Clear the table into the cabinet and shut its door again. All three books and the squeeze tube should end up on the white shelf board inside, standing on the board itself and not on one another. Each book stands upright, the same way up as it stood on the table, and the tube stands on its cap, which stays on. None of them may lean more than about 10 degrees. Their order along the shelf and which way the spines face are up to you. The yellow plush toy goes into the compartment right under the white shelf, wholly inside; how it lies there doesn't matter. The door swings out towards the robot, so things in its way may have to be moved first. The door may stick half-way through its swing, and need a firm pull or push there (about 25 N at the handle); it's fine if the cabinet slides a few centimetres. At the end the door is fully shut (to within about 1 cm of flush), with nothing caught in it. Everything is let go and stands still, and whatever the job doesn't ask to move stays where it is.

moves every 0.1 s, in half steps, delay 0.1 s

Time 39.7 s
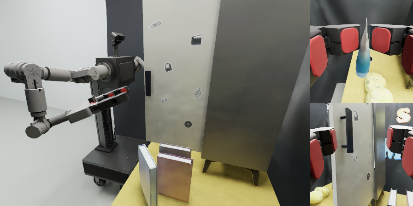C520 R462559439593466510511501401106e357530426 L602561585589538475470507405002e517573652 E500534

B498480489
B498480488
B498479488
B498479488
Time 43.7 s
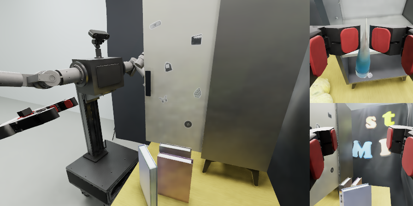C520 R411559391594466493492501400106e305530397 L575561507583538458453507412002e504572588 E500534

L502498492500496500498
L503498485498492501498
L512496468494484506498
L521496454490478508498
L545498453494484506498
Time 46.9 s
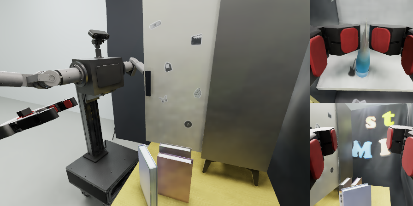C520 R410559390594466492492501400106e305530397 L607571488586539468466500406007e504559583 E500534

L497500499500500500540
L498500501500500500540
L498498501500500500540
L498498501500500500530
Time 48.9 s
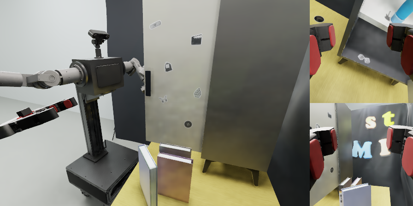C520 R410559390594466492492501400106e304530397 L582598519580554473494462408106e499588594 E500534

L510604581472460524500
L508602585472456524500
L506596586471452523500e485532527
L503594585473452522500e492526527
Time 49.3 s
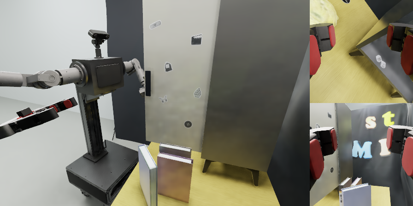C520 R410559390594466492492501400106e304530397 L584619536576563484529445421106e494598599 E500534

L499584585477450520500
L493578586476448518500
L487564576479452516500
L483554569483456514500e501502506
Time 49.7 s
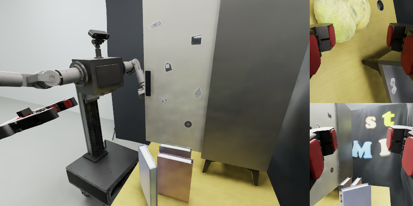C520 R410559390594466492492501400106e304530397 L584636553570572498561440448106e490603602 E500534

L483540553488464511500e512496509
L487530543491472509500
L490518528494482506500
L493510516496488502500
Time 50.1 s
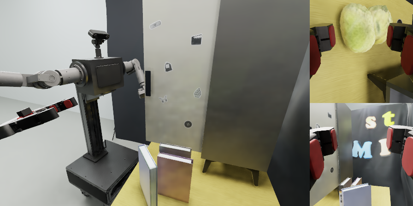C520 R410559390594466492492501400106e305530397 L581644564563577508575441470106e490603602 E500534

L497504506e512496509
Le516494512
hold
hold
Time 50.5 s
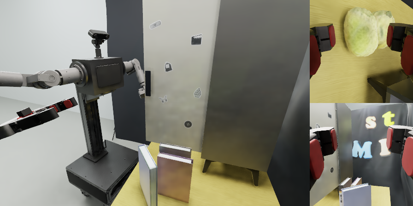C520 R410559390594466492492501400106e305530397 L580646566562578511577442474106e492602603 E500534

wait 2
L506508499
L514516497
L528534494500496500500
L541550491500494500500e519490510
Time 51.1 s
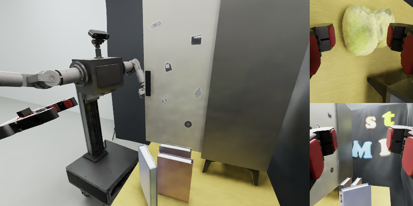C520 R410559390594466492492501400106e305530397 L582648565562577511577442474106e492602604 E500534

L546558493e523490517
L546558497
L537548496
L528538496
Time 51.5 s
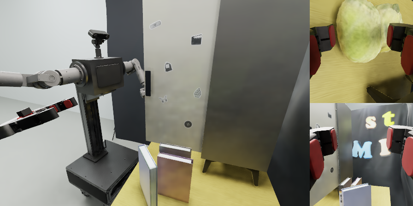C520 R410559390594466492492501400106e305530397 L591659564562577512577442476106e495601606 E500534

L521528497
L518522499
L511510499
hold
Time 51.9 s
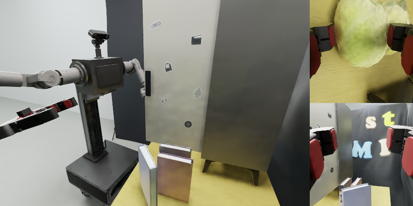C520 R410559390594466492492501400106e305530397 L595665563562577512577441476106e495601607 E500534

hold
hold
L500500500500498500460
L500500500500498500460
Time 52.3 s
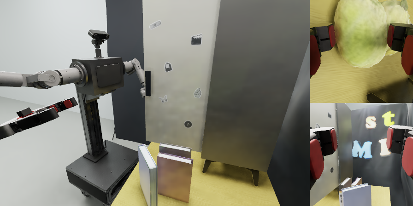C520 R410559390594466492492501400106e305530397 L595665563562577512578442476099e496601607 E500534

L500500500498500501460
L500500500500500500460
L498500501500500500460
L500498500500500500460
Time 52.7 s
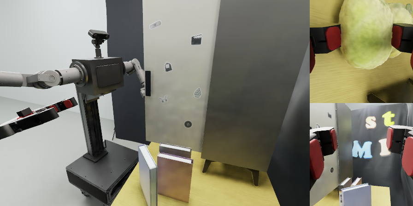C520 R410559390594466492492501400106e305530397 L595665563562578512578442476070e496601607 E500534

L500500500500500500460
L500488500
L500478500
L500456500
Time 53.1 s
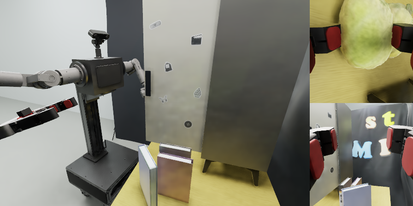C520 R410559390594466492492501400106e305530397 L595664564562578512578442476070e496600606 E500534

L500438500
L500448500
L500466500
L500484500
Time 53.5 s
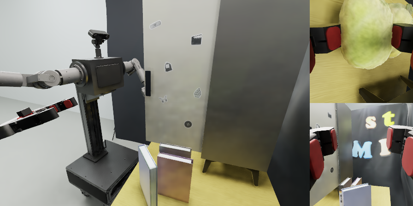C520 R410559390594466492492501400106e305530397 L596654564562578512578442476070e498597605 E500534

L500494500e509494504
Le508496507
hold
hold
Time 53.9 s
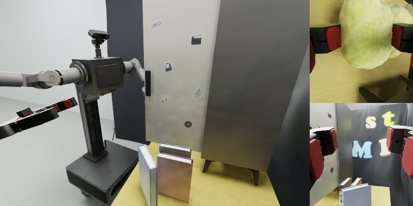C520 R410559390594466492492501400106e305530397 L595653564561578512578442476070e499596605 E500534

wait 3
L503504501498504496490
L508506502499506494490
L516512509498516488490
L522514511496524480490
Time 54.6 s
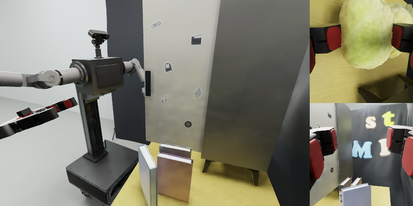C520 R410559390594466492492501400106e304530397 L597653563565576508575439475070e498600611 E500534

L515522524497534474490
L512524530499542469490
L504516532501546470490
L498508533505546472490
